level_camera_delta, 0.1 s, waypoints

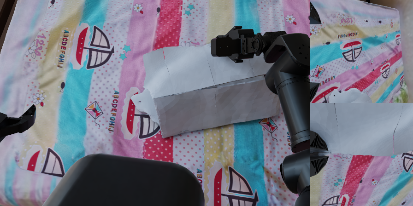R 195 906 596, -39 79 47, -7 -54 84, 9. L -342 792 360, 29 56 77, 93 2 -36, 94. Camera 1083, 0 91 40, 100 0 0

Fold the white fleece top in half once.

R502514504500501500491
